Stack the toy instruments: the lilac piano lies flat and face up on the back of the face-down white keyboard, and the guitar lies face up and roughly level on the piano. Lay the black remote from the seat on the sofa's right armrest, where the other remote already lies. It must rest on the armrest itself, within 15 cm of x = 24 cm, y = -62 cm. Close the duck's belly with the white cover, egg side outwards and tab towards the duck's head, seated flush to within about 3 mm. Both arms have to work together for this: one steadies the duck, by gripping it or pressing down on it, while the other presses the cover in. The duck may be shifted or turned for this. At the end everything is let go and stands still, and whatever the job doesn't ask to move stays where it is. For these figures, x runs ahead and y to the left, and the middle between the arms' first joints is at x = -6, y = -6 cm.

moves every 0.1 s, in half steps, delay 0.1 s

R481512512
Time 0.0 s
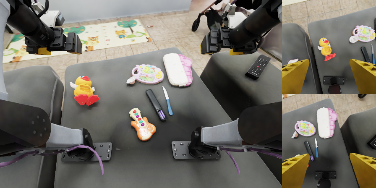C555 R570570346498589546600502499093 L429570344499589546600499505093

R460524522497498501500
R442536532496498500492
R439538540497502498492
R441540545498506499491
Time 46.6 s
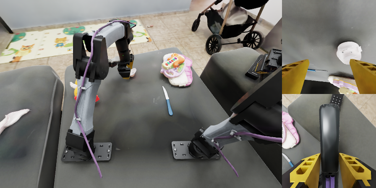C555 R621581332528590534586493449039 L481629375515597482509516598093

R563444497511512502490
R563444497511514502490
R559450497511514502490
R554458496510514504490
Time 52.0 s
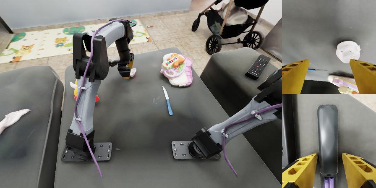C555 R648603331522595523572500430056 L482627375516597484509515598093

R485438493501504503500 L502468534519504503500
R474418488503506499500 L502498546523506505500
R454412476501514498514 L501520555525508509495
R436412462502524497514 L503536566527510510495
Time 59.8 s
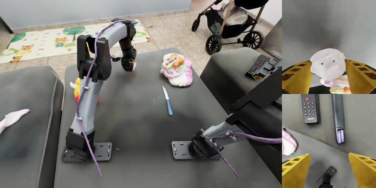C555 R619586320526593526567502426087 L484629389515599503514495599067

R430496536527446479500 L497368498520502487500
R432496537528446478500 L496368500521502482500
R432494537528446478500 L495384497516504475500
R430494536528446478500 L490400496510506469500
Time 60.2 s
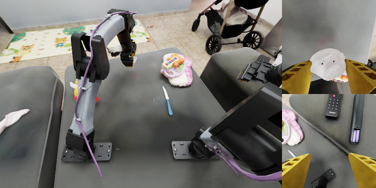C555 R607588323524588540583502445087 L486618389520598508514489598067

R429492538531446477500 L485416498507508462500
R427494537531446477500 L488422497506512457500
R427494537531446477500 L492428490505514451500
R429492538531446477500 L496430483504516448500
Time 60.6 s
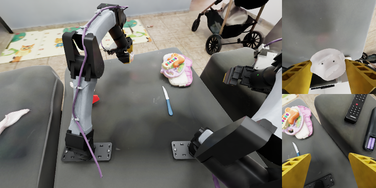C555 R595589326520582554595499468087 L483613390536593507512488599067

R427492537531448477500 L496434472507514448500
R427492537533448478500 L494436461509514449500
R427492534534448479500 L490436451516512449500
R429490533534450479500 L489430458525508449500
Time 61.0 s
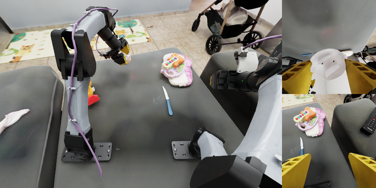C555 R583590330511574566599493492087 L480611385556583500512491599067

R427490534534450479500 L486430451531506451500
R425490536535450477500 L484430450535504451500
R427490534537450479500 L482434446537502452500
R427488534539452480500 L480436445538502455500
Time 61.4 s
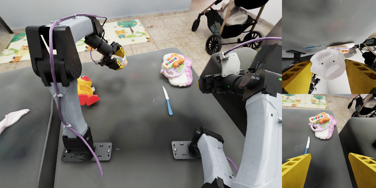C555 R571591333498566575597484516087 L476608373572569503508487599067

R428484532541452481500 L480438445538502455500
R425482533541454481500 L479440444538502455500
R428482532542454482500 L480442445535502456500
R428482532542456482500 L480444445533500459500
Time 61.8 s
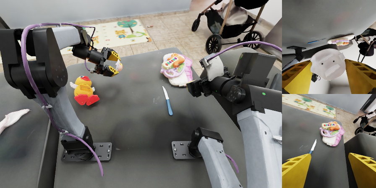C555 R558592336483557581589473537087 L471606363584554510502478598067

R432480533545458481500 L491448466531502470500
R430476532547458482500 L500452481524502480500
R430476532549460482500 L507456493520504487500
R431474530550460484500 L506460494516502489500
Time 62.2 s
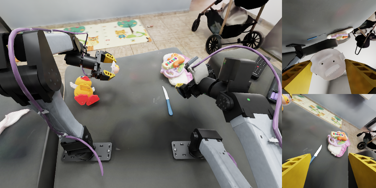C555 R546594339467548581575462553087 L469604358589543514498471596067

R431474530552460485500 L506464494513502491500
R432472533553462486500 L504464493513502491500
R424476530552460488500 L504470493509502494500
R419474527554458489500 L503480495505500496500
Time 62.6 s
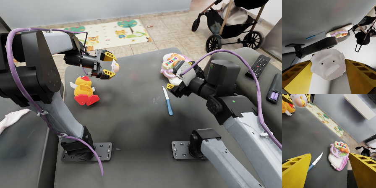C555 R534595342454539580560447560087 L470601358591540515499466594067

R421468524555456492500 L499490497
R422464522556456493500
R420462518560456495500
R416464513561454496500
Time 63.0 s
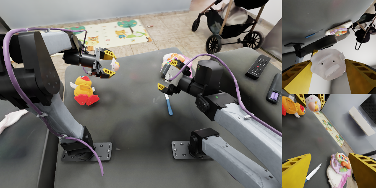C555 R523596346440531574543435562087 L470599357591538516498464593067

R417462512562454499500
R419458508562456499500
R419452505566456501500
R418450503566454504500
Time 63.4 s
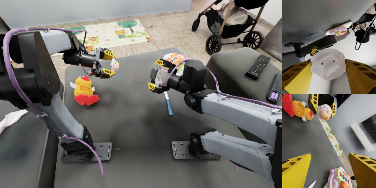C555 R510600350426523563527424559087 L470599357591538516498464593067

R420450504566456504500
R421440505568456508500
R419428505572456510500
R422432503571456511500
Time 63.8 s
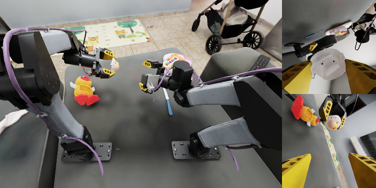C555 R497602352415515550514414549087 L470599357591538516498464593067

R446438496557466510500
R453446492552470511500
R459450491547472511500
R457462494544472509500
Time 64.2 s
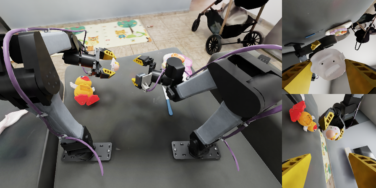C555 R488599354408504538510406532087 L470599357591538516498464593067

R468468491536478506500
R474468488533482507500
R477470488529484506500
R478476491526484507500
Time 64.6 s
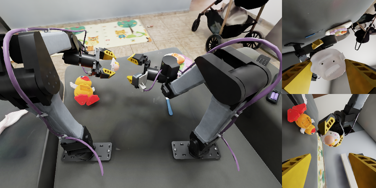C555 R482598355404498529508403522087 L470599357591538516498465594067

R481480493523484505500
R483482494523486505500
R484482492523486505500
R485484490520488506500
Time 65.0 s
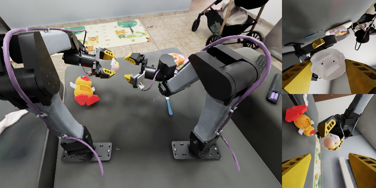C555 R479597355403496524508402516087 L470599357591538516498465594067

R492484490517490503500
R497484489514494504500
R499482490511494505500
R501484491511496505500
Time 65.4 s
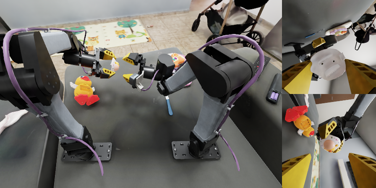C555 R478597355402495521508401513087 L470599357591538516498465594067

R501484491510496504500
R500486493508496503500
R500492496506498502500
R499494497
